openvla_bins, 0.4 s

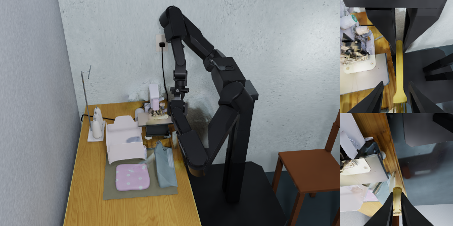R 51 -47 1843, -3 97 24, 100 4 -5, 11. L 41 -5 1788, 3 18 98, 100 3 -4, 38. Camera 1188, 0 -83 -56

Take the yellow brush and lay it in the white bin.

128 128 128 128 128 128 0 128 128 128 128 128 128 102
